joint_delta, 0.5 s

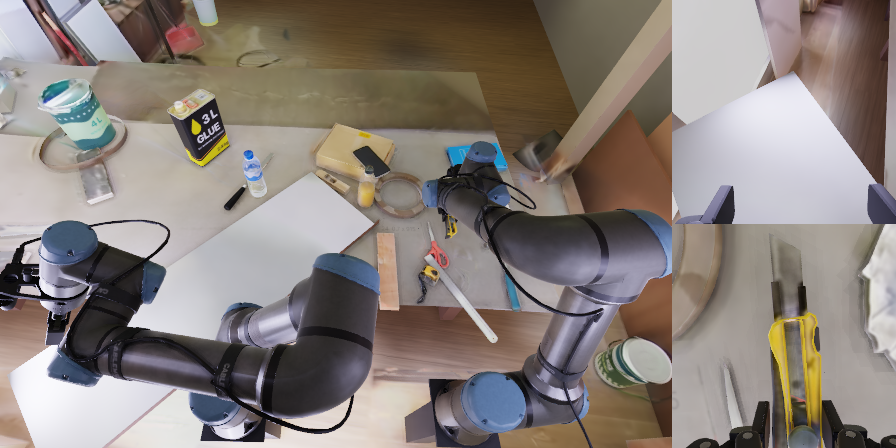R joints -82 -114 -102 -56 91 12, 595 -347 65, -1 1 -100, -7 -100 -1, 37. L joints -9 -55 -132 -53 103 -20, 128 646 305, -14 54 -83, 97 25 0, 87. Camera -119 47 1057, 56 0 -83, 2 -100 1

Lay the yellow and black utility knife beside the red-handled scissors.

R500550366585493384463
